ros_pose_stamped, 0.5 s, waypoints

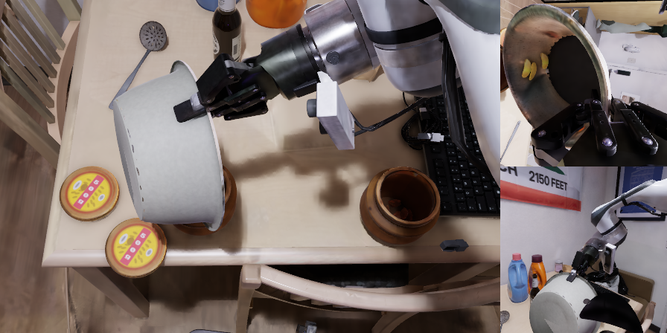R 407 290 341, -33 85 -42, -22 36 91, 14. Camera 100 213 853, 43 -1 -90, 8 -100 4
pose: {position: {x: 0.4068, y: 0.2896, z: 0.3405}, orientation: {x: 0.185, y: -0.821, z: -0.535, w: 0.079}}
gripper: {position: 0.0136}

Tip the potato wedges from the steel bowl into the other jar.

pose: {position: {x: 0.4207, y: 0.2570, z: 0.3371}, orientation: {x: 0.179, y: -0.764, z: -0.612, w: 0.093}}
gripper: {position: 0.0000}
